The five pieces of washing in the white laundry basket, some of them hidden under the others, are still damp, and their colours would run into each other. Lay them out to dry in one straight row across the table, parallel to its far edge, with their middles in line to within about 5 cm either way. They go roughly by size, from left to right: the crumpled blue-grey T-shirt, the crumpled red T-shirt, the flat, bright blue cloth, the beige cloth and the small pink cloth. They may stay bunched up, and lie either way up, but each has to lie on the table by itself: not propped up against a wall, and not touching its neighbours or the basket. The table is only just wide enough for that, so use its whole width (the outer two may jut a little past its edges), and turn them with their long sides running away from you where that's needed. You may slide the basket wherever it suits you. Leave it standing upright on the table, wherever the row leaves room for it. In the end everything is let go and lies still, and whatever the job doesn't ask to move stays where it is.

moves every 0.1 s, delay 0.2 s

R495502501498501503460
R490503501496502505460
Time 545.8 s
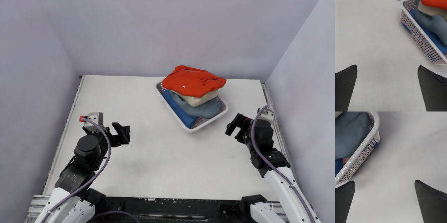C557 R578687351507551586593527476088 L455672343516524596594468492089

R476507504489506512460
R463508506485509518487
R448506511480517523492
R442507512477524525500
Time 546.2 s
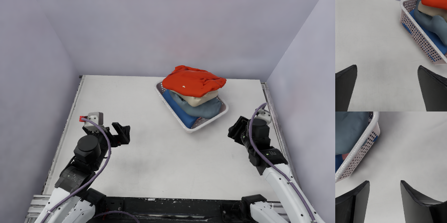C557 R574691351505558581591531472041 L455672343516524596594468492089

R441508511476531522500
R444510509475534518500
R456510505479533512500
R466508503483531507500
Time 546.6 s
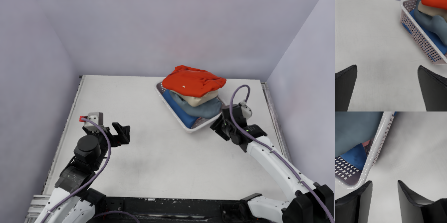C557 R554696356500577564577540451037 L455672343516524596594468492089

R482504500489525503500
R491500500493520500500
R500497500497514499500
R505495501499510497500
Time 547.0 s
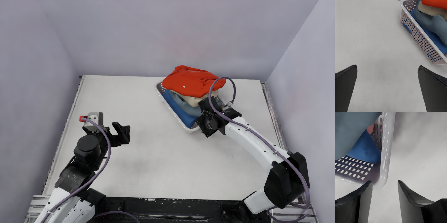C557 R540700358505588548559536428037 L455672343516524596594468492089

R506495501500506497500
R505494502501504496500
R504494503502502496500
R504494503502502496500
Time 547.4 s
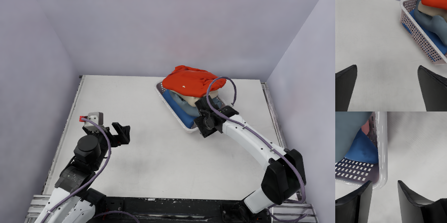C557 R540700358508589544552534422037 L455672343516524596594468492089

R503495503502501497500
R503498501
R502500500
hold
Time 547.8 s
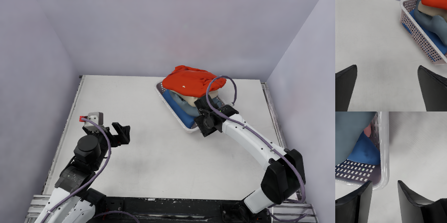C557 R541699359511588546552534422037 L455672343516524596594468492089

hold
hold
hold
R500505503
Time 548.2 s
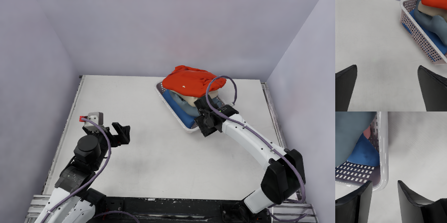C557 R541699359512588546552534421037 L455672343516524596594468492089

R499509506
R500520513
R500529520
R501534523
R504537521
R504530517
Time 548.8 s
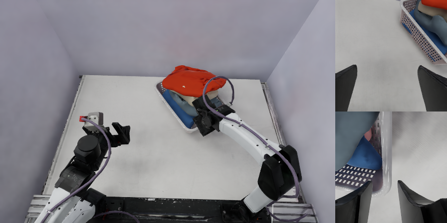C557 R540703361512588545552533421037 L455672343516524596595468492089

R502522512
R500513508501498502463
R500508504500498502463
R501507501499498502476
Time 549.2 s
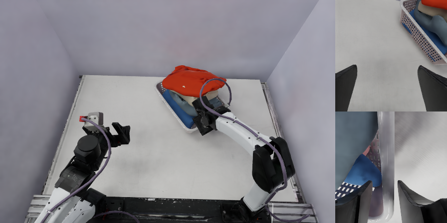C557 R541711366514588545552533421031 L455672343516524596595468492089

R500504503500499503488
R500504503500499503488
R500504503500499502488
R500504503
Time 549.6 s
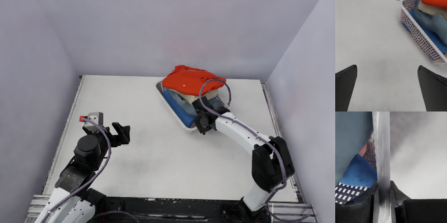C557 R541712366514588545552532421013 L455672343516524596595468492089

R500505503
R500505503
R500505503
R500504503
R500504503
R500504503
R500504503
R500505503
R500505503
R500504503
R500504503
R500504503
R500504500500498502490 L495502499498500503469
R501503497500496503490 L490504499496500507469
R502502489500493503490 L475511496488501515477
R504500480500490502490 L460515495482502523500
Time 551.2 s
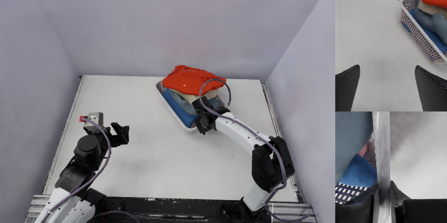C557 R541712366514588545552532421013 L455672343516525596595469492070

R506498466499484502490 L446517491476505525500
R508495452497480501490 L443518488472510525500
R508493440496475500490 L451520485473514519500
R507492436496472500490 L463519484476517512500
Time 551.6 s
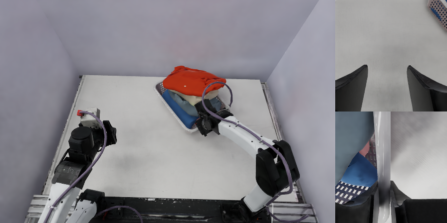C557 R543712364510587549555536425013 L440678343504544590599487501058

R503492436497469500490 L480512486484517506500
R499491438498467501490 L490503489491515503500
R494491441499465501490 L499493495498513502500
R491492443500464502490 L502489499501509501500
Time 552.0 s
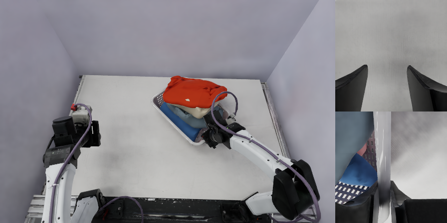C557 R547712347503588546567533433013 L425688340503567574600499497058

R489492447501464503490 L503488501502506501500
R489493448501464503490 L502488501503504500500
R488494450501465503490 L501487502503503500500
R486494451501465504490 L501487502503503500500
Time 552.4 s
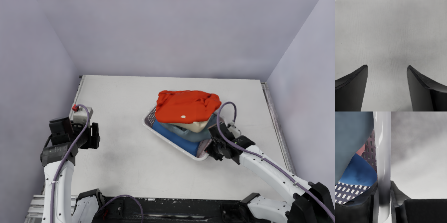C557 R548711332494589545581531450013 L425689339507570571599500490058

R485496453500465504490 L500489502503502500500
R484496454500466504490 L500493501
R484497459500469505490
R484497463500472505490
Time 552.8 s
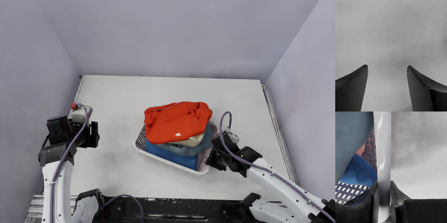C557 R547711320484589542591530471013 L425686340509568573599501487058

R486497471500476505490
R487496478500481505490
R489496485500485505490
R490496488500488506490
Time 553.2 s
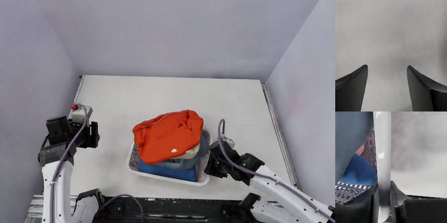C557 R545711311477590538595529488013 L425686340510568573599500487058

R490496489500489506490
R490496489500489506490
R490496490500489506490
R490496490500489506490
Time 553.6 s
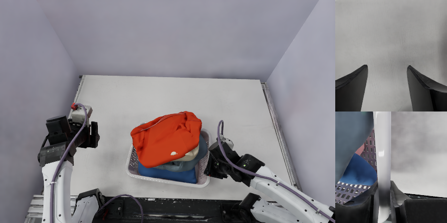C557 R544711310476590537595529490013 L425686340510568573599500487058

R490496491500489505490
R490496493500491505490
R490496496499494504490
R492497498499497504490
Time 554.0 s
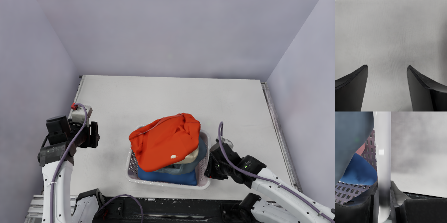C557 R544711309473589536595530495013 L425686340510568573599500487058

R494497501500500503490
R495497502500502503490
R496497503500502502490
R496497503500502502490
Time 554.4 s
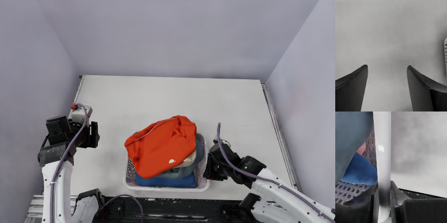C557 R543711307470589534595532501013 L425686340510568573599500487058

R496498503500502502490
R497498503500502502490
R497498503
R498498503
R499498503
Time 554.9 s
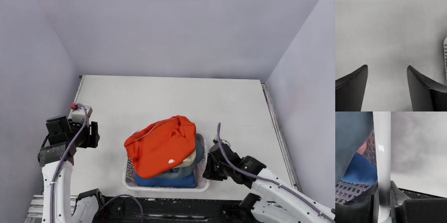C557 R542710307469589533594533501013 L425686340510568573599500487058

R499499503
R500499503
R500499504
R500499503
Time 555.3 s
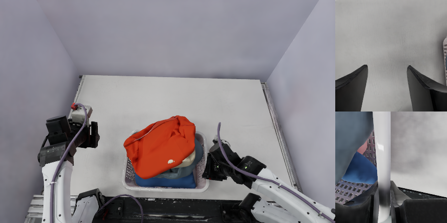C557 R542710307468589533594534500013 L425686340510568573599500487058

R500499503
R501499503
R501499503
R501499503
R501499503501502500524
R501499503501502500524
R501499503501501500522
R506502499500500497500
R508504497499500496500
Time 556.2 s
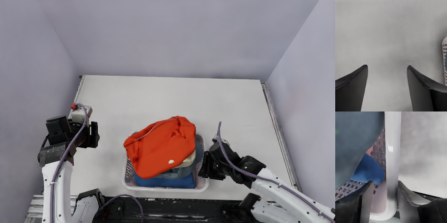C557 R540709308465587534593537500035 L425686340510568573599500487058

R507504496499500496500
R507504497499500496500
R507504497499500496500
R508504497499500496500
R507504497499500496500
R506504497499500497500
R505503497
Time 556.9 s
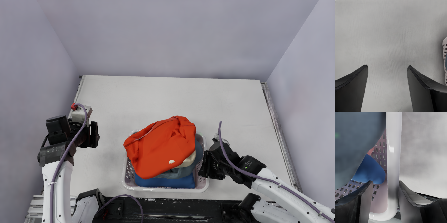C557 R540709308466587535593537500036 L425686340510568573599500487058

R503502498
R502502499
R501502499
R500502500
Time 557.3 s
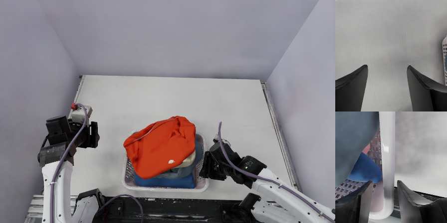C557 R541709308467588534594535499036 L425686340510568573599500487058

hold
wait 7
R502496498501500499500 L504495500499501499500
R504490496 L509490500498502497500
R509473491506501498500 L521477500496506493500
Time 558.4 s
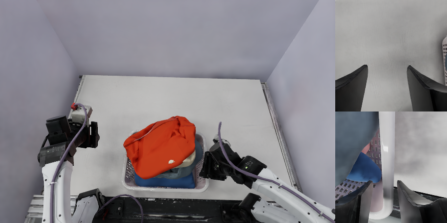C557 R541709308467588534594535500036 L425686340509568573599500487058

R514456486509501498500 L534470497491509487500
R527440494515502498500 L554466494485513481500
R542437504517504497500 L568465490481516476500
R560459524516506493521 L582474485476518474500
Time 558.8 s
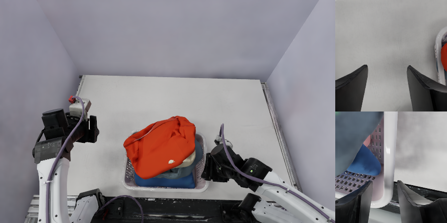C557 R543702305467586538594534505036 L429674342514566574599498483058

R570479539514505488521 L587482482472517473500
R571493547514502485515 L591495479468516476500
R561495547513495484500 L592502479466514478500
R550491548516490484500 L588508480466512483500
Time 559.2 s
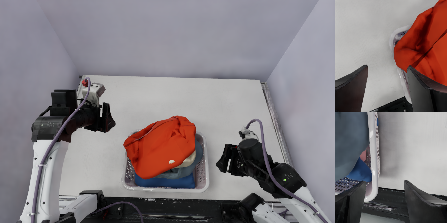C557 R561688314478578558595530496056 L451661343540569560591477465058

R544488553518488483500 L583511481467510486500
R536487550518489484500 L569510484471507490500
R530487546517491485500 L558509485475506492500
R521487536514493489500 L541506486480504495500
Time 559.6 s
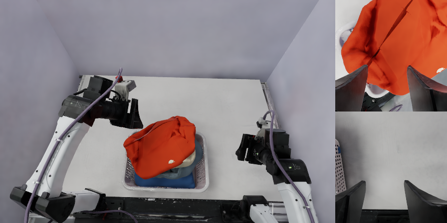C557 R581689326494576565599513494057 L478661340558575533580456460058

R514489528511494492500 L529505487484503496500
R507492518508495495500 L517505487487502498500
R501492512507496498500 L510505487489501499500
R498493508506497500500 L507506488491501499500
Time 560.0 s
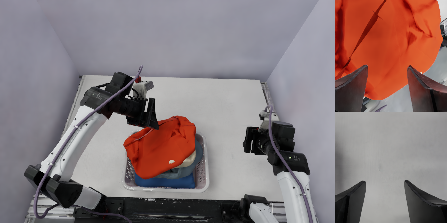C557 R589688335500572570600501499057 L490662339562575521577447463058

R498495506505498501500 L505506488492502499500
R497495505504498501500 L505506489492502500500
R497496505504498501500 L505507489492502500500
R497497504503499501500 L504507490493502500500
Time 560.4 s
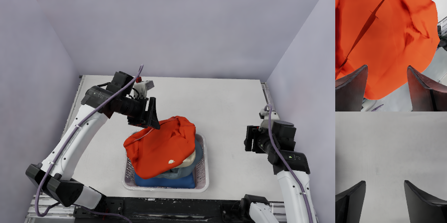C557 R590687336500570571600498501057 L491662338562575520577446465058

R498498502 L503505493495502500500
L501503495497501500500
L500502497
L500502499
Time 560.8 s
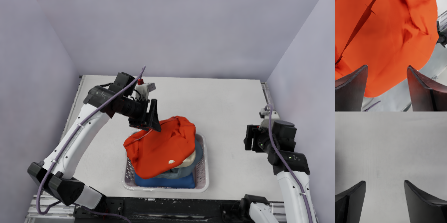C557 R589686337499568573600499502057 L492663336563576515576444467058

hold
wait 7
L500507500
L501512500
L503524500
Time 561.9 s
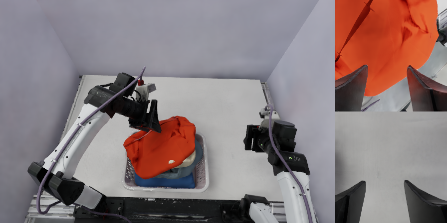C557 R589686337499568574600499503057 L492663336563577514576443468058

L505530500
L507529501504500498500
L508521502507499497500
L510513504510499496500
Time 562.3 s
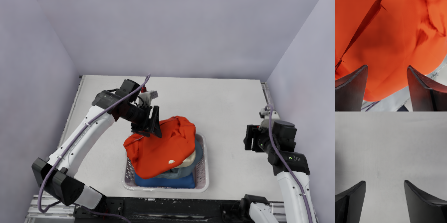C557 R589686337499568574600499503057 L493675334560579508577444471058

L512511504510499496500
L511509505509499497500
L509507505508498498500
L507504506506499498500
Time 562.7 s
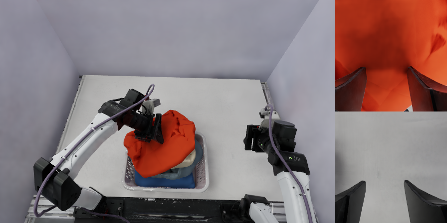C557 R589686337499568574600499503057 L495682332561578508577443470058

L506503506505499499500
L505502505504500499500
L505503504504500499500
L504503504503500500500
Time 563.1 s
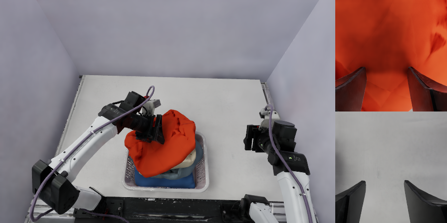C557 R589686337499568574600499502057 L496683333562577512576443469058

L504503503
L503502503
L502502502
L501502501
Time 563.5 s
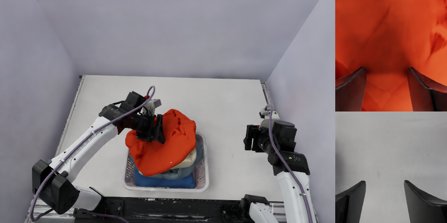C557 R589686337499568574600499502057 L496683333563577513576443468058

hold
hold
L499501498
L499501498
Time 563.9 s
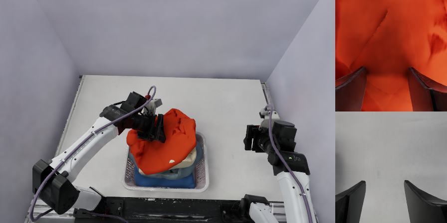C557 R589686337499568574600499502057 L497684334563576514576444467058

L499501498
L499501498
L499501498
L499501498
L499501498
L501506497
L503510497
L504513496
L505515496
L504514497
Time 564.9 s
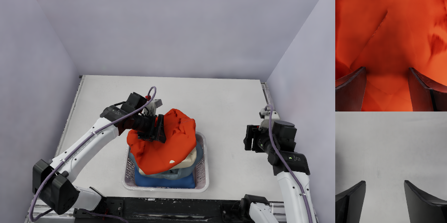C557 R589686337499568574600499503057 L497684334563576515576444467058

L503513497
L501512497
L500512497
L500511497
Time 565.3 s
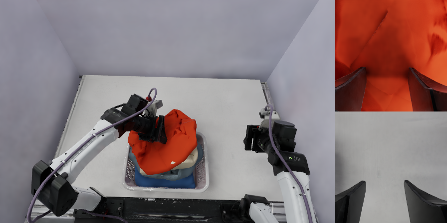C557 R589686337499568574600499502057 L498685334564575516575443467058

L500511497498500502500
L500511497498500502500
L500511497498500502500
L500511497498501502500
L500511497497501503500
